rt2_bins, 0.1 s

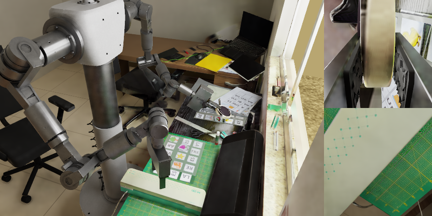R 414 -254 139, 1 0 -100, 65 -76 0, 94. L 534 400 95, 89 13 -44, -45 -1 -90, 18. Base. Camera 688 -889 957, -31 76 -56, 93 38 0

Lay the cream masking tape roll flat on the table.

0 128 128 128 128 128 128 0 113 116 121 124 128 119 255 128 128 128
